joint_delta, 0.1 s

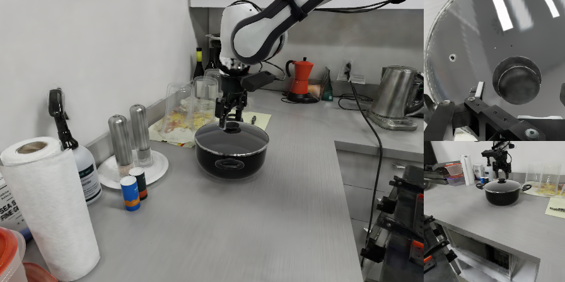R joints 3 34 2 -98 -3 132 6, 670 61 151, 0 0 -100, -1 100 0, 85. Camera 259 662 483, 55 -68 -48, -77 -64 1

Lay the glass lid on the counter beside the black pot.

R497499499497500502496458
